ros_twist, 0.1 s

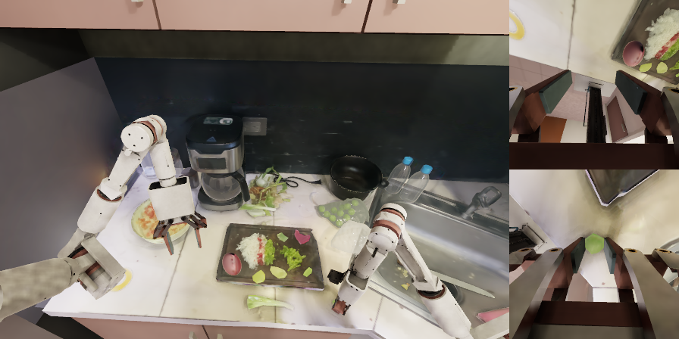R 347 -234 170, 1 1 -100, 81 -59 0, 29. L 421 181 326, -25 -8 -97, 28 -96 0, 63. Base. Camera 112 1 843, 77 0 -64, 1 -100 0

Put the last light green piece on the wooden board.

right_twist: {linear: {x: -0.026, y: -0.041, z: 0.049}, angular: {x: -0.11, y: 0.10, z: -0.01}}
right_gripper: {position: 0.022}
left_twist: {linear: {x: 0.000, y: 0.000, z: 0.000}, angular: {x: 0.00, y: 0.00, z: 0.00}}
left_gripper: {position: 0.064}
cmd_vel: {linear: {x: 0.000, y: 0.000}, angular: {z: 0.00}}
